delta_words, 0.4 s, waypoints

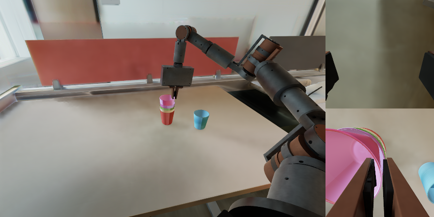R 58 320 706, -8 100 -3, 98 9 20, 6. L -621 949 -70, -31 91 27, 80 9 59, 72. Base. Head -36 29. Camera 476, 0 49 87, 100 0 0

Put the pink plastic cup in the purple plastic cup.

R down 4 tipaway 0 close 4 L right 0 tipnear 1 B500500499 E501499
